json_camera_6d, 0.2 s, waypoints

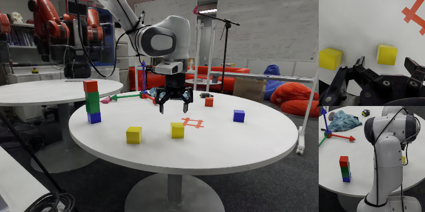R 56 29 709, -2 93 36, 99 -4 15, 89. Camera 324, 1 -96 -28
{"arm": {"position": [0.056, 0.029, 0.709], "rotation": [-0.157, -0.354, 0.922, 0.987, -0.037, 0.154], "gripper": 0.089}}

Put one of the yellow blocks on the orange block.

{"arm": {"position": [0.066, 0.031, 0.707], "rotation": [-0.141, -0.291, 0.946, 0.990, -0.029, 0.138], "gripper": 0.089}}
